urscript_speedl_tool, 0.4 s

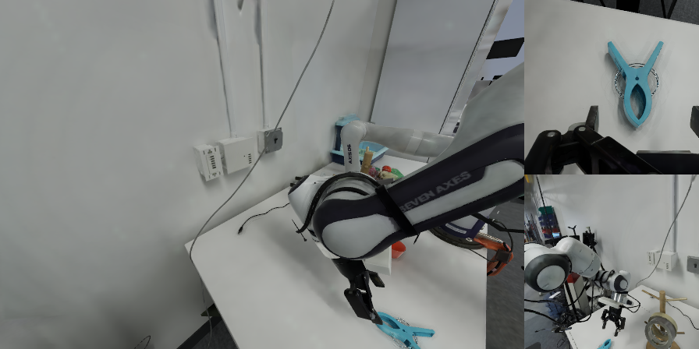R 254 465 212, 53 77 -35, -57 1 -82, 85. Camera 536, -2 45 89, 100 5 0

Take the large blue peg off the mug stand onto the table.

speedl(in_tool([0.017, -0.001, -0.033, 0.00, 0.00, 0.00]), a=5)
rq_move(0)
